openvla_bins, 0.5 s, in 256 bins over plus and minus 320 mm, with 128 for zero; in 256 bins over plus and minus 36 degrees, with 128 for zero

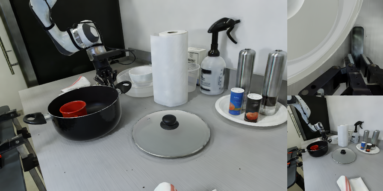R -163 -32 949, 35 93 12, -74 36 -56, 16. Camera 384, -10 -90 -43

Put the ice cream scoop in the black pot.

124 112 120 129 138 133 0
